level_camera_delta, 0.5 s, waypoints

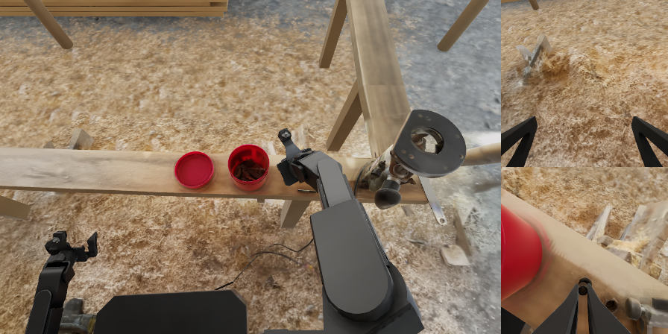R 90 695 314, -24 88 40, 88 1 48, 9. L -639 933 157, -13 56 82, 99 14 6, 99. Base. Camera 732, -2 91 41, 100 3 0

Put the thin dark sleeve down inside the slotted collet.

R503499502501501500493 L500500500 B500500500
